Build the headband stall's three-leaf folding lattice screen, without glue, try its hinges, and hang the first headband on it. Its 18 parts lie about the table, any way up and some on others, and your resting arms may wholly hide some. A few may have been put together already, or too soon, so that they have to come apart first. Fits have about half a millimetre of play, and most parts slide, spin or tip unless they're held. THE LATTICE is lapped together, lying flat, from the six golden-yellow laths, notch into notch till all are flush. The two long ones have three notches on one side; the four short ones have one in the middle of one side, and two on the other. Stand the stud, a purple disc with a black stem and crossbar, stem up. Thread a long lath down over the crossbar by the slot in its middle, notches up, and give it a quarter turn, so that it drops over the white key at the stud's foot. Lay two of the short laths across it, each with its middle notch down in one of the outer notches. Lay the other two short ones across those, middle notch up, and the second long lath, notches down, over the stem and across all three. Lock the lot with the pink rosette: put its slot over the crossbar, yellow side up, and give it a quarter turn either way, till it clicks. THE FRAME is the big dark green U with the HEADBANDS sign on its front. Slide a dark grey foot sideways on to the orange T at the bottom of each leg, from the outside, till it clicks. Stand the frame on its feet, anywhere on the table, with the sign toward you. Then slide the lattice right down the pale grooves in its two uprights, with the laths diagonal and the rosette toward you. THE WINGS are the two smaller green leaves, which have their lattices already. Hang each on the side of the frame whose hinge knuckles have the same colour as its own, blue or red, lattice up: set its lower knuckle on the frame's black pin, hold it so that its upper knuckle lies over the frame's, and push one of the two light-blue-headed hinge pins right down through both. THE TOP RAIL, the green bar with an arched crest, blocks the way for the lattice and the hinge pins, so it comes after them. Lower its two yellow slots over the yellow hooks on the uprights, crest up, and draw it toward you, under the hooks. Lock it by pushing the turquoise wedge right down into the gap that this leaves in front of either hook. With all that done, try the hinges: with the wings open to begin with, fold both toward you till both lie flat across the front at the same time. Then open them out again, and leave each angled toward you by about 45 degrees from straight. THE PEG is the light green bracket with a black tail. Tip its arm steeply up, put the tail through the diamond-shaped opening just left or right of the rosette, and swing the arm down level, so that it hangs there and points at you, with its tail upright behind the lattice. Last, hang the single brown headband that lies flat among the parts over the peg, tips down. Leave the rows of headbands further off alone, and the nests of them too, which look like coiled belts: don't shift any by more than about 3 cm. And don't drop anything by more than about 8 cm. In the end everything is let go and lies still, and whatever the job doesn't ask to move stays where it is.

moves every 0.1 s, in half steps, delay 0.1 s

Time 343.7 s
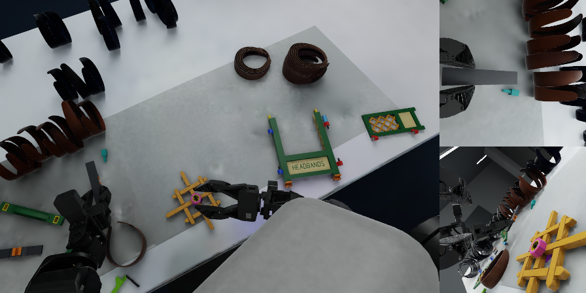C568 R482681285403521512502555417044e614645231 L402707297471562573593501536026e436647170

L534472493509536510490
L533480491507536509490
L536482490507536509490
L533482491509536510490
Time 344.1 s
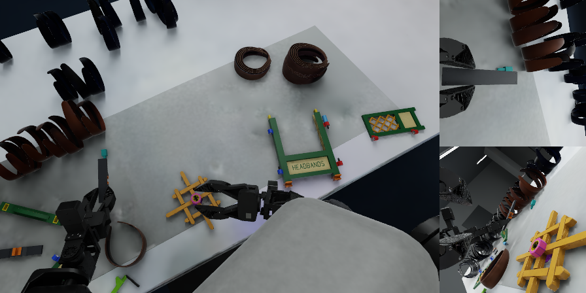C568 R482681285403521512502555417044e614645231 L410701297488555583599506511026e429639162

L535484491507536509490
L531490490507534509490
L531488492507534509490e488484491
L529492489507534509490e489488496
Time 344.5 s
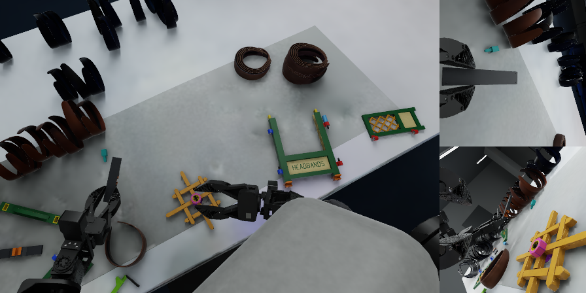C568 R482681285403521512502555417044e614645231 L418697296507548587598512485026e424634159

L529486491510534508490
L527488491507534509490
L528486493507534509490
L527482497509534510490
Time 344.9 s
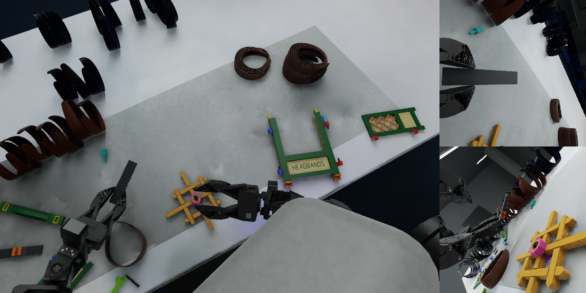C568 R482681285403521512502555417044e614645231 L426694294527544586590519461026e421631159

L529484496509534510490
L529486496509534510490
L527484497510536508490
L527484497510534508490
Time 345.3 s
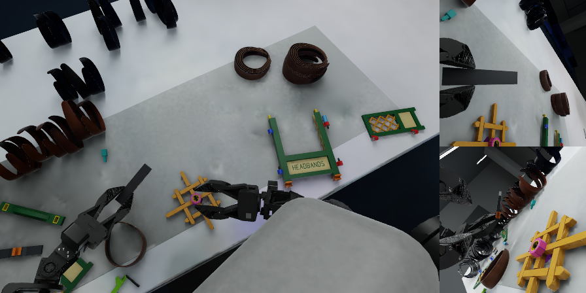C568 R482681285403521512502555417044e614645231 L434690292547540579576528441026e419631163

L526486499509532510490
L530486498510534508490
L528486500510534508490e503522544
L527490501510534508490
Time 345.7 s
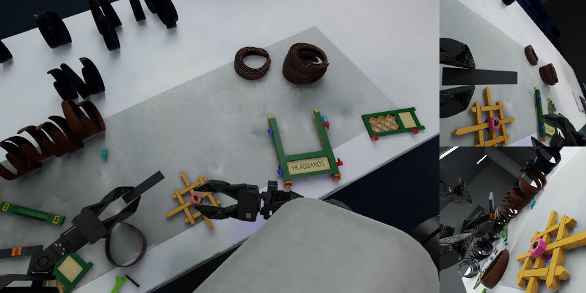C568 R482681285403521512502555417044e614645231 L441687290564539567556537426026e418633170

L529488502512534509490
L527492501512534509490
L530496500510534508490
L527500501508530507490
